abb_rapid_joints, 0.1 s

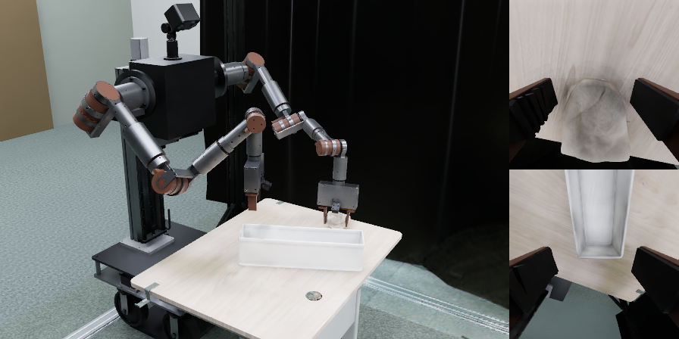R joints -41 80 71 -89 30 130 12, 472 -208 203, 0 0 -100, 44 -90 0, 72. L joints -142 -101 126 -36 -26 79 33, 609 135 33, 3 -10 -99, -96 -28 0, 72. Camera 1332 -1479 874, -53 78 -34, 83 56 0
T_ROB_R: MoveAbsJ [-41.3,79.7,71.4,-89.1,30.0,130.3,11.9], vmax, fine, tool0;
T_ROB_R: g_MoveTo 71.9;
T_ROB_L: MoveAbsJ [-142.0,-101.1,125.5,-35.6,-25.8,79.3,32.5], vmax, fine, tool0;
T_ROB_L: g_MoveTo 71.9;

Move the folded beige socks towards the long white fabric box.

T_ROB_L: MoveAbsJ [-141.6,-100.5,127.7,-34.5,-26.9,77.5,32.2], vmax, fine, tool0;
T_ROB_L: g_MoveTo 71.2;
